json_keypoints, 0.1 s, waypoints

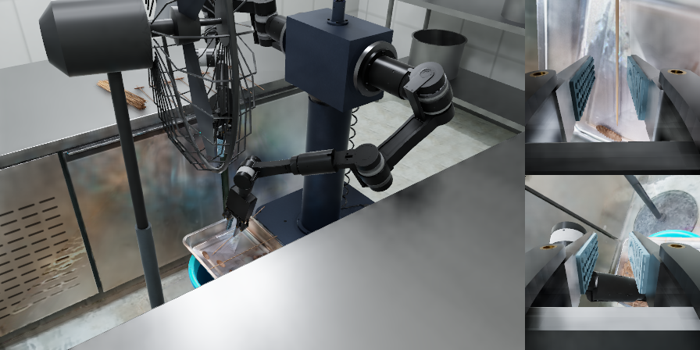R 417 -30 742, 40 68 -61, 31 -73 -61, 28. L 390 -44 388, 9 -29 -95, -28 91 -30, 29. Camera 1024 1099 1522, -46 -69 -56, -83 56 0
{"right": {"points": [368.7, -112.3, 814.7, 409.7, -13.0, 756.3, 424.3, -47.6, 727.1]}, "left": {"points": [380.2, -9.1, 502.2, 383.5, -21.5, 380.4, 397.4, -65.9, 395.1]}}

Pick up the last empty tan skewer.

{"right": {"points": [368.4, -112.5, 814.3, 409.0, -12.5, 756.4, 424.2, -48.2, 726.2]}, "left": {"points": [380.3, -9.3, 501.1, 384.0, -21.2, 379.2, 397.9, -66.1, 394.0]}}
